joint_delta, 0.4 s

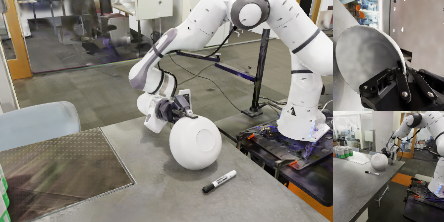R joints -28 46 -4 -101 73 59 -61, 526 -7 150, -1 97 26, -3 -26 97, 8. Camera 984 602 582, -45 -76 -47, -86 51 0

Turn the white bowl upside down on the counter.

R502489483512478522522513
